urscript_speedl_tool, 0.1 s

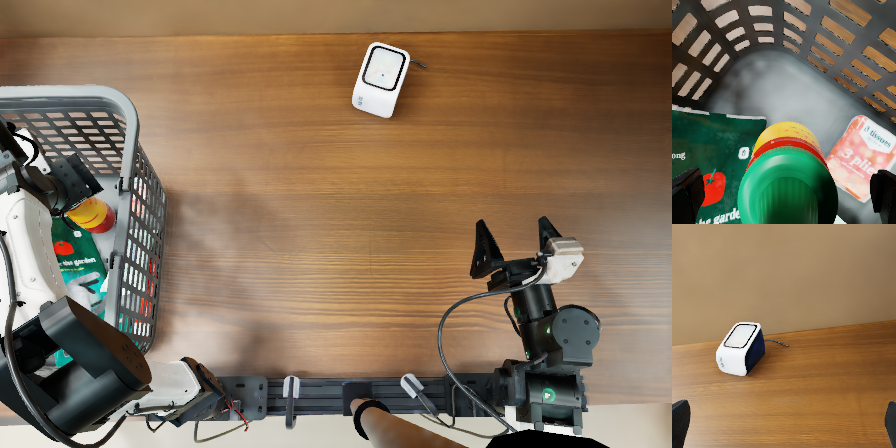R 273 711 222, -11 5 99, 98 17 10, 103. L -447 738 289, -27 89 36, 81 1 59, 79. Camera 908, 0 95 31, 100 0 0

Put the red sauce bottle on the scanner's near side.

speedl(in_tool([0.000, 0.000, 0.000, 0.00, 0.00, 0.00]), a=5) # right
rq_move(0) # right
speedl(in_tool([0.000, 0.000, 0.000, 0.00, 0.00, 0.00]), a=5) # left
rq_move(72) # left
